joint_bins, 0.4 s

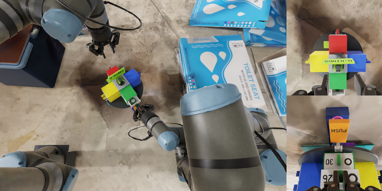R joints 4 -136 -140 38 48 -134, 284 27 153, 63 44 -64, -57 82 1, 9. L joints -108 -98 -98 -75 89 307, 464 153 403, 0 0 -100, 57 -82 0, 43. Camera 75 7 945, 33 -1 -94, -1 -100 1

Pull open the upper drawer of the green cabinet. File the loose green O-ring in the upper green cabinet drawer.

126 128 130 128 129 126 0 128 128 128 128 128 128 124
